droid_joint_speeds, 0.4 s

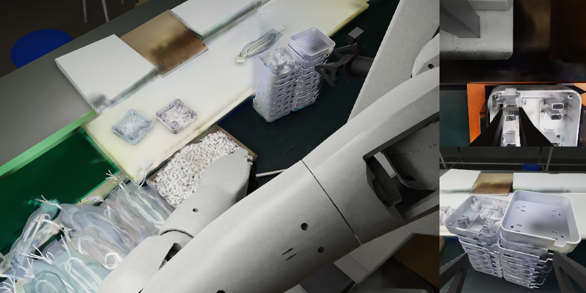R joints 45 -3 -3 133 -4 -19 1, 361 -241 240, 94 1 -35, 1 -100 0, 89. L joints 34 59 -90 -113 -45 -26 69, 231 213 31, -28 6 -96, -1 100 6, 16. Camera -11 562 980, 41 -40 -82, -70 -71 0

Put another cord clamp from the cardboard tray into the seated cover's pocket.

[0.00, 0.00, 0.00, 0.00, 0.00, 0.00, 0.00, 0.01, -0.03, -0.01, -0.02, 0.03, -0.07, 0.00, -0.05, 0.88]
